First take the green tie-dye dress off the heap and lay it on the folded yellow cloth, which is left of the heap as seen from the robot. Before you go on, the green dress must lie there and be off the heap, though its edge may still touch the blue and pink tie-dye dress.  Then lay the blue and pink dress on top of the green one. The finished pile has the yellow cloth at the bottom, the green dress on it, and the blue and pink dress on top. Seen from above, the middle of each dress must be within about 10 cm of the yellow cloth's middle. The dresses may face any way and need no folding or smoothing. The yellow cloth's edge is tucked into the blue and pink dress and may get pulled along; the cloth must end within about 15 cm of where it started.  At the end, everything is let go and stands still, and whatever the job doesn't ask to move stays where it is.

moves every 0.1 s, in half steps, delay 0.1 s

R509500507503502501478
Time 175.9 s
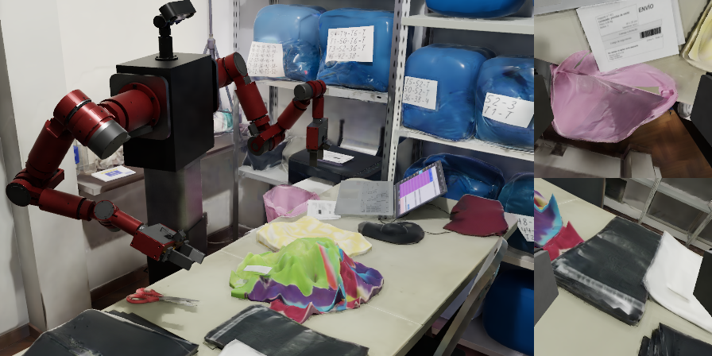C520 R458678597588536468478471407078e334649644 L548678796500600501467501406078e507657813

R518500515506504504478
R539496531513510508493
R557494546520514510500e562562453
R580490563525516510500e609586461
R591488572526516514500
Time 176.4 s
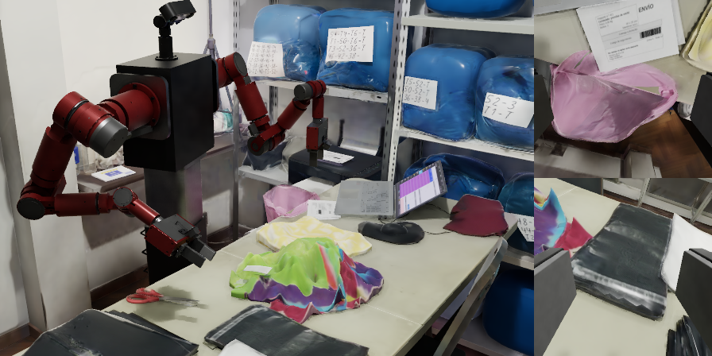C520 R470680608576554463467484407057e354660643 L548678796500600501467501406078e507657813

R599480575529518511500
R599480575531520510500e691542555
R599484575530522513500e687514548
R599482571528522513500
R596484574530520513500
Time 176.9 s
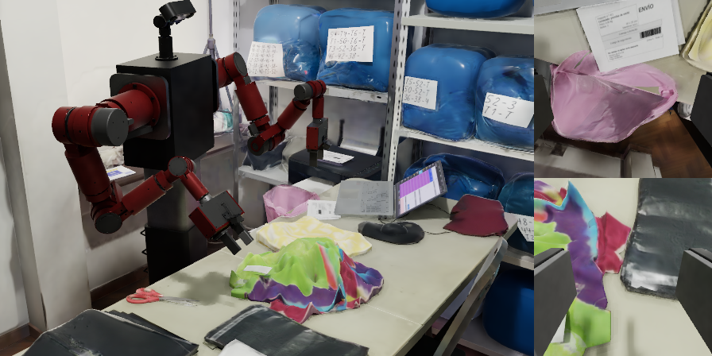C520 R491680625560573467450501413057e393669651 L548678796500600501467501406078e507657813

R594484575532520512500e647458524
R555486542517512507500e585478489 Le500500500
R551494537510508505500
R534506530508506506500e541486490 Le500500500
R512494511e518500474 Le500500500
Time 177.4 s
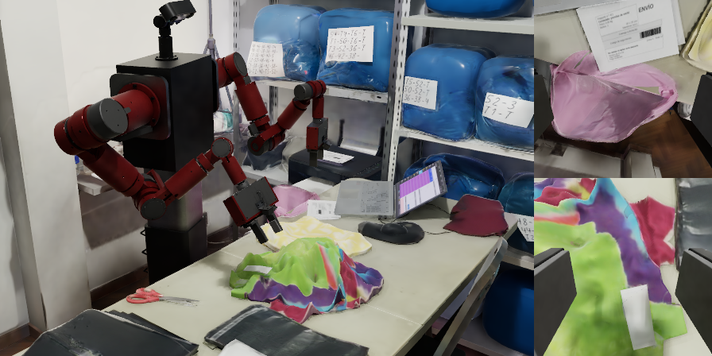C520 R507679639549583475440512421057e420662656 L548678796500600501467501406078e507657813

R533506527508508504500
R533506528508508504500e537484491 Le500500500
R529510534503502501500e527490486
R536528542503502501500
R527522535
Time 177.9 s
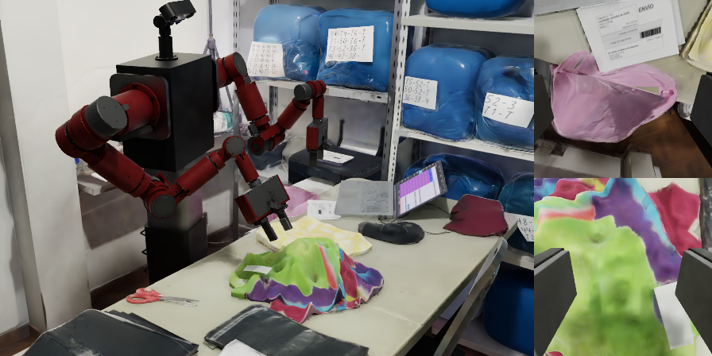C520 R515683648546586477436514425057e426660653 L548678796500600501467501406078e507657813

R514514522
R506508511e509498484
Re509500482
R502498495
hold
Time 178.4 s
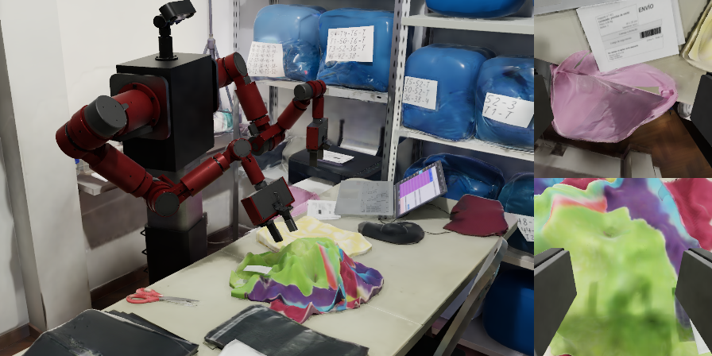C520 R517685651546586477436514425057e428659652 L548678796500600501467501406078e507657813

hold
hold
R507508502500500500483
R513518506498500501483
R520536510497500499494
R526550514e508500480
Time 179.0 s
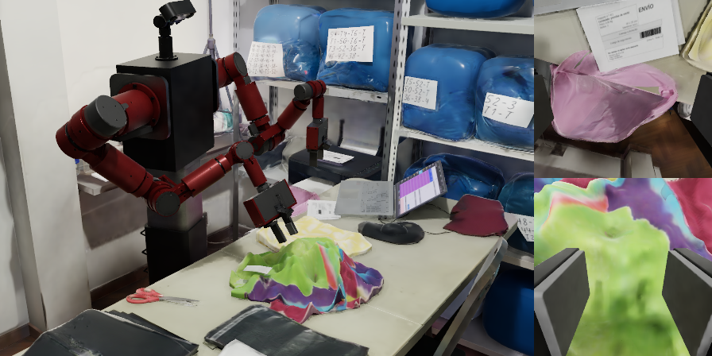C520 R520689652547585476436514424040e429659652 L548678796500600501467501406078e507657813

R513544506e507502476
R504528494
R499516498
R497504499
hold
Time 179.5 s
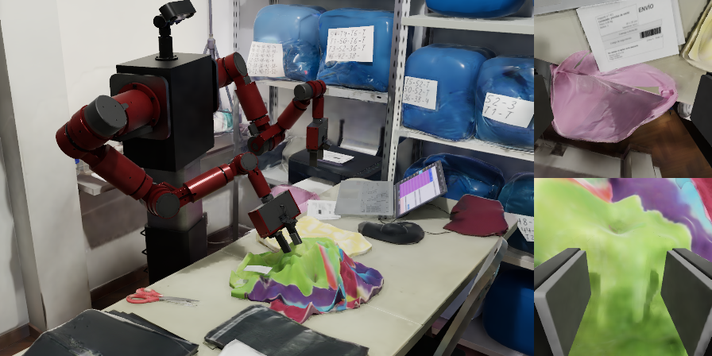C520 R521696653547585476436514424040e429659649 L548678796500600501467501406078e507657813

hold
R500502500
R500504500
R500506500
R500506500
R500506500e507500483
R500506500e508500480
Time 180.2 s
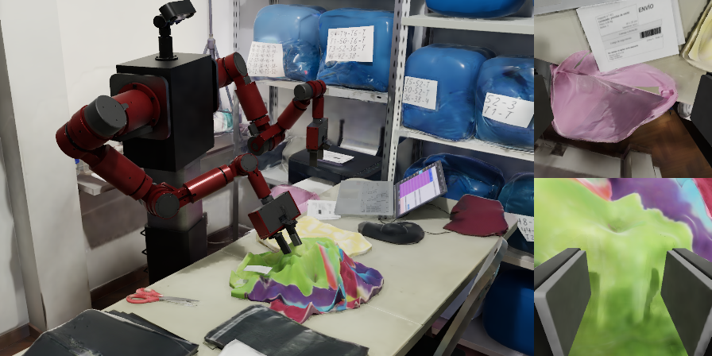C520 R521698653546585476436514424040e429659648 L548678796500600501467501406078e507657813

R502502495
R502504499
R500504500
R500504500
hold
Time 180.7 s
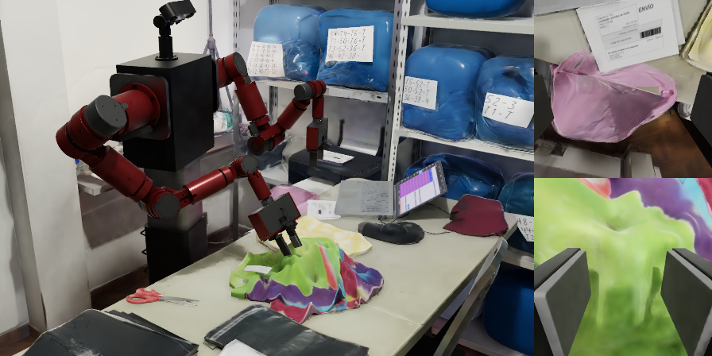C520 R522698653547585476436514424040e429660646 L548678796500600501467501406078e507657813

R500504500e505500485
R500504500e507500483
R500500500
R500500500
hold
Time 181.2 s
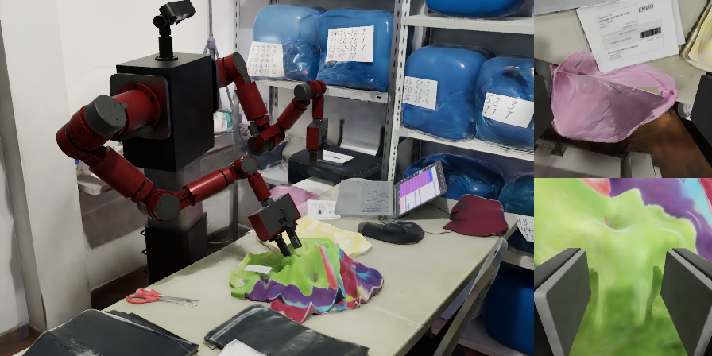C520 R521699653547585476436514424040e430659644 L548678796500600501467501406078e507657813

hold
R500500500500500500460
R500500500500500500460
R500500500500500500477
R500500500500500500490
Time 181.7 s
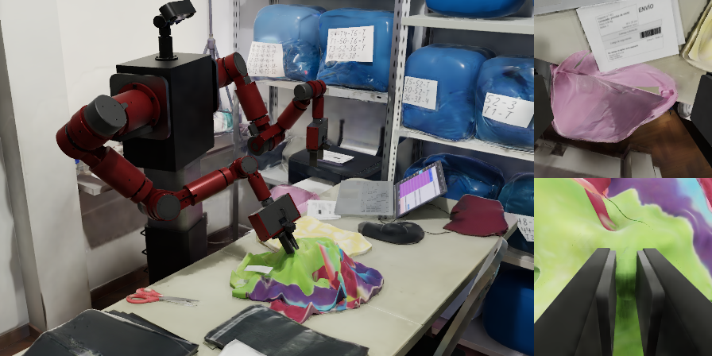C520 R522699653547585476436514425010e430659644 L548678796500600501467501406078e507657813

R500502500500500500490
R500500500500500500491
hold
hold
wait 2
R500488500500498500491
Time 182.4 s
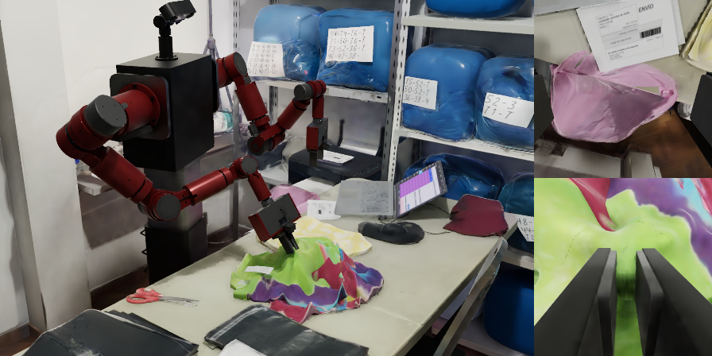C520 R521699653547585476436514424009e431659644 L548678796500600501467501406078e507657813

R501478502
R504450505499494498491
R505424507499490498491
R510412518499486496491
R516406526498482494491
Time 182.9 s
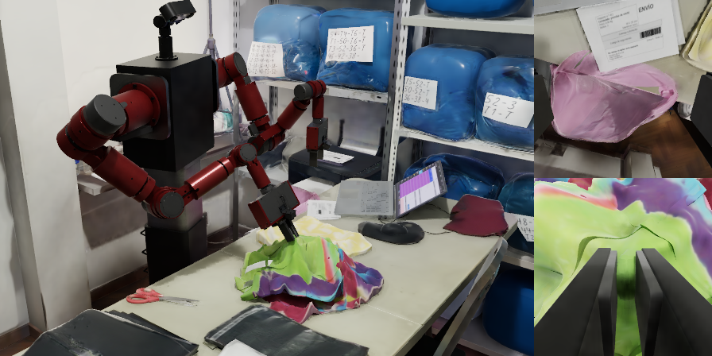C520 R522682656550584479444513418009e435655644 L548678796500600501467501406078e507657813

R518414538498476494491
R521424548498470494491e536470494
R524438562495464493491e532472489
R528446567492460490491
R531462580494454489491
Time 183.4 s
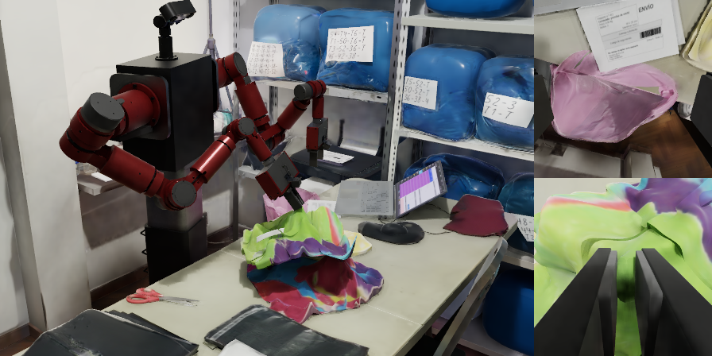C520 R528666669558581492471512405009e442649644 L548678796500600501467501406078e507657813

R533474592494448489491
R533482599492444490491
R535488604492442490491
R534494602492444490491e530462500
R532498601492446490491e532454501
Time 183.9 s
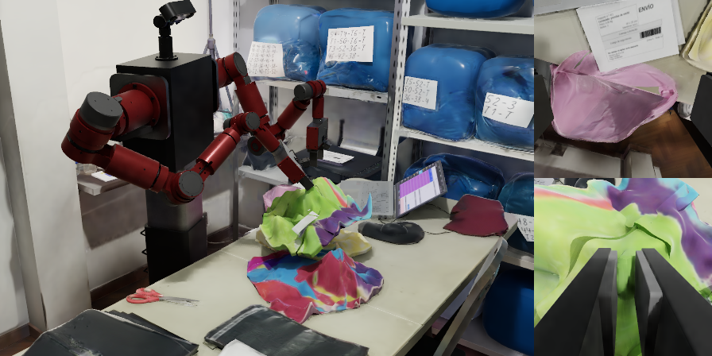C520 R538662701561575525532505405009e448642647 L548678796500600501467501406078e507657813

R530518585493458492491
R524538574494470494491
R514552557495482498491
R508560542497492499491e503488514
R503546527e504490501
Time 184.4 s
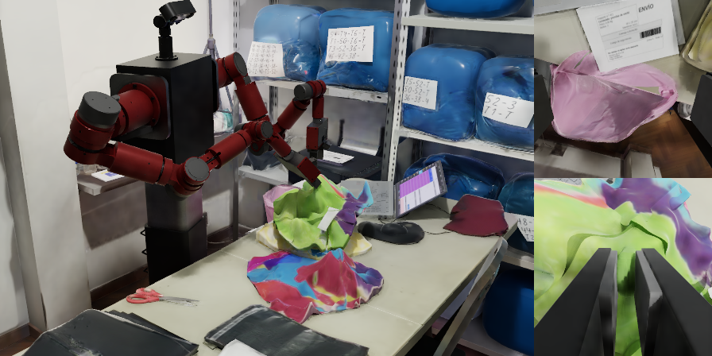C520 R543672718558573535551501414009e450637650 L548678796500600501467501406078e507657813

R504530505
R501514504
R499504503
hold
hold
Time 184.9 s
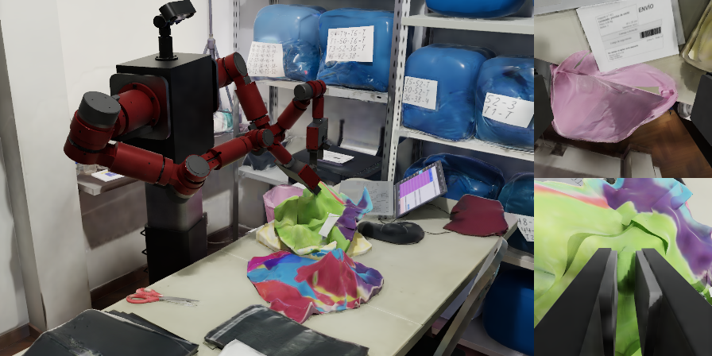C520 R543676718558574534551500414009e450636651 L548678796500600501467501406078e507657813

R500506500
R500514500
R500516500
R500516500e508494487
R500518500e509492484
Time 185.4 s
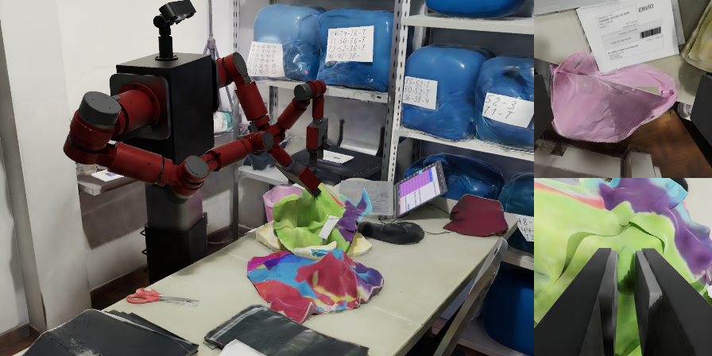C520 R543680719558574535551500414009e450636651 L548678796500600501467501406078e507657813

R504516492
R501516496
R499518498
R499518498
R499516498e506496492
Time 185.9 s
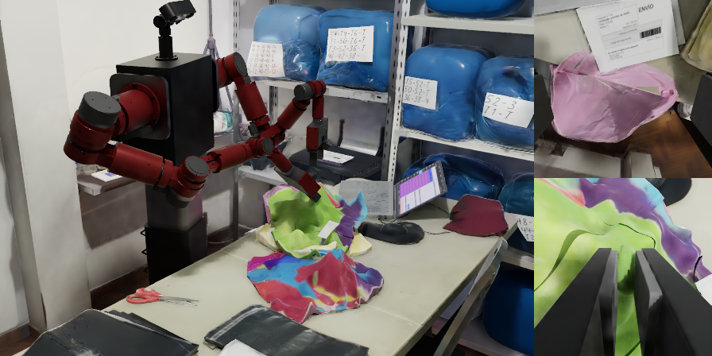C520 R543684718558574534551500414009e451636650 L548678796500600501467501406078e507657813

R500516500e506494492
R502516495
R501510497
R499504498
hold
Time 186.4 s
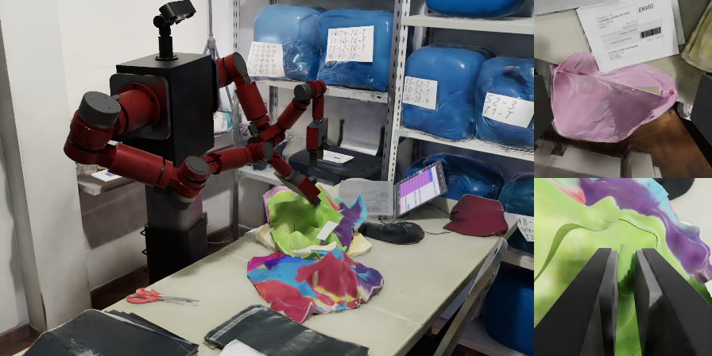C520 R543687718558574534551500414009e451636649 L548678796500600501467501406078e507657813

hold
hold
hold
R500500500501500502540
R500500500500500500540
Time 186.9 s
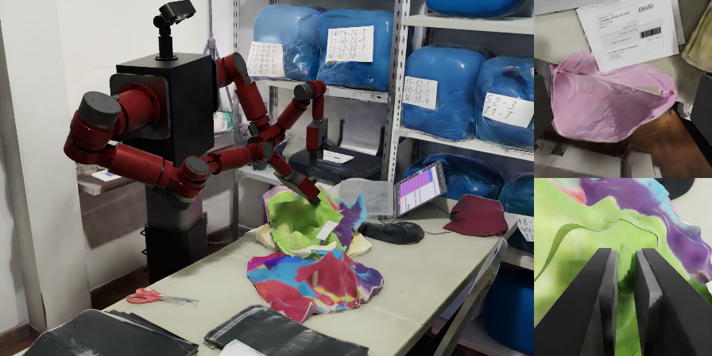C520 R543687718558574534551500414021e451636649 L548678796500600501467501406078e507657813

R500498500499500498534
R500502500501500502514
hold
hold
hold
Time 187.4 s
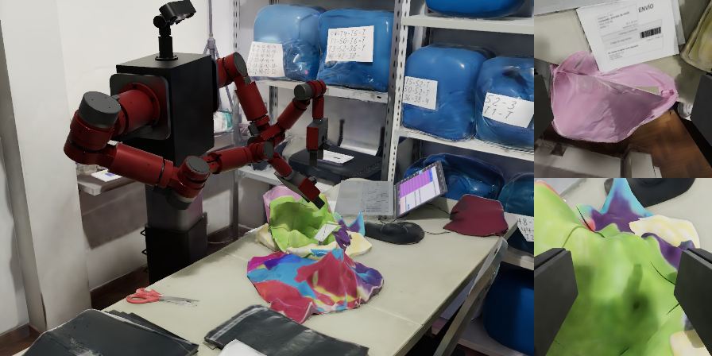C520 R543687718558574534551500414055e451636649 L548678796500600501467501406078e507657813

hold
R501488496
R499476492
R498456475500504500500
R495440462500506500500
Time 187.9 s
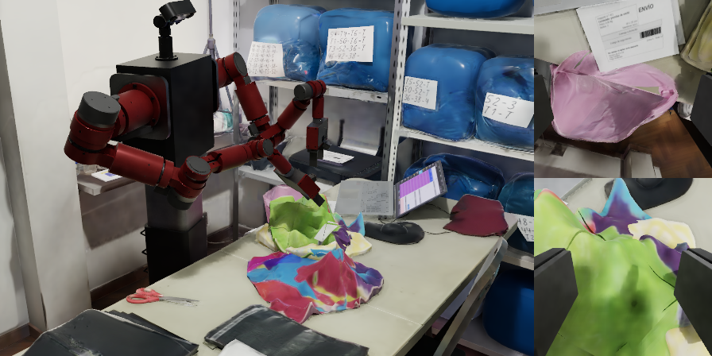C520 R542680715558574533550500413055e452636644 L548678796500600501467501406078e507657813

R494452434501516502500
R490468412499526504500
R487494397499534504500
R484510385500542506500e472548470
R482518383499542509500e467548480
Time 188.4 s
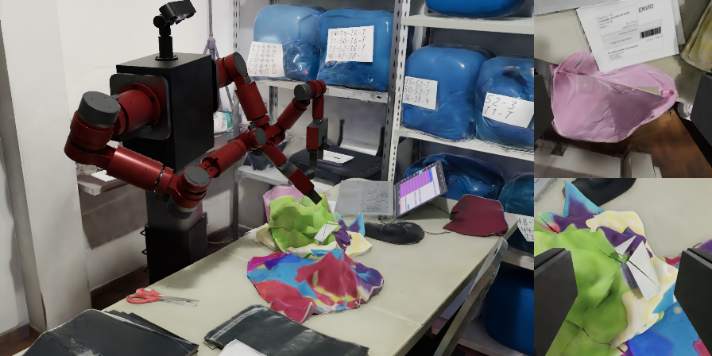C520 R539675691562577516524500403055e451640633 L548678796500600501467501406078e507657813

R478522391501540508500
R482530396500536506500
R485540404500532506500
R486560418500524506500
R488574430499518504500
